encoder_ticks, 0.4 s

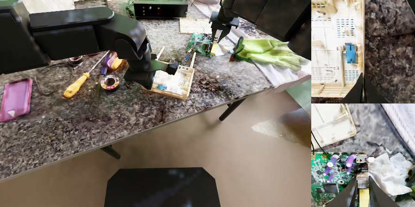R joints -77 16 84 -36 -89 -42 78, 746 -235 22, 1 0 -100, -38 -92 0, 19. L joints 75 -28 -90 93 71 -42 -70, 497 48 30, -7 -20 -98, -95 32 1, 2. Torso joints 140. Base. Camera 220 27 392, 51 0 -86, -2 -100 -1
1168,2234,3007,1636,1038,1573,2938,19,2896,1726,1026,3109,2852,1566,1257,2,140,0,0,2048

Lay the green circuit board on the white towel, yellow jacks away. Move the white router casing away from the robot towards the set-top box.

1154,2236,3041,1618,992,1559,2945,0,2968,1726,1014,3133,2935,1579,1233,0,140,0,0,2048
